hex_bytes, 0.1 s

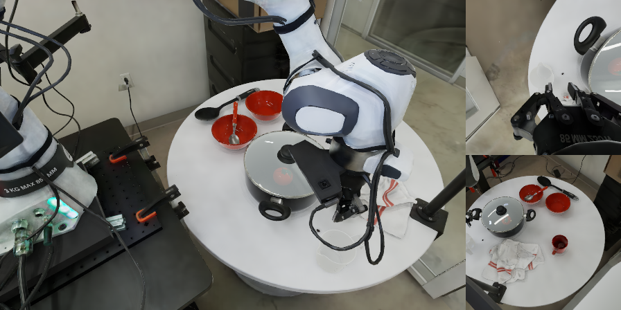R 206 524 297, 0 100 -10, -24 9 97, 40. Camera 690, -2 75 66, 100 3 0

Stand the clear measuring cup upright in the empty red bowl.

7FE8078008008008008D7
